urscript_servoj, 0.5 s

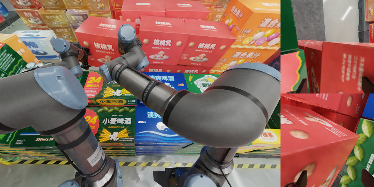R joints -52 -114 -84 -37 76 109, 736 70 1182, 58 15 -80, -77 -20 -60, 88. L joints -68 -119 -91 -27 73 -67, 793 340 1093, 60 -7 -80, 79 -10 60, 87. Camera 90 -10 1671, 56 -4 -83, -4 -100 2
servoj([-0.9095, -1.9971, -1.4680, -0.6415, 1.3319, 1.8983]) # right
rq_move(0) # right
servoj([-1.1926, -2.0776, -1.5895, -0.4640, 1.2810, -1.1620]) # left
rq_move(1) # left

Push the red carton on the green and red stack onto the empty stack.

servoj([-0.9178, -2.0118, -1.4480, -0.6460, 1.3346, 1.8923]) # right
servoj([-1.1981, -2.0928, -1.5648, -0.4729, 1.2844, -1.1671]) # left
rq_move(0) # left
